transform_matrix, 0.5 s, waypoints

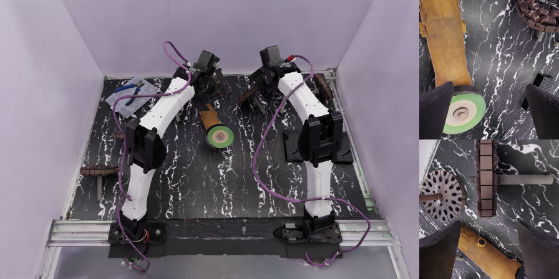R 530 -154 157, 59 -2 -81, -66 -59 -47, 66. L 451 15 178, 48 -23 -85, 29 -87 40, 85. Camera -175 19 951, 51 3 -86, 0 -100 -3
right matrix: 0.464 -0.659 0.592 0.530 -0.809 -0.587 -0.018 -0.154 0.360 -0.471 -0.806 0.157; gripper: 0.066
left matrix: 0.829 0.293 0.477 0.451 0.439 -0.868 -0.230 0.015 0.346 0.400 -0.848 0.178; gripper: 0.085

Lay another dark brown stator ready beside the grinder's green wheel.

right gripper: 0.065
left matrix: 0.886 0.338 0.316 0.421 0.359 -0.933 -0.009 0.045 0.292 0.122 -0.949 0.105; gripper: 0.086
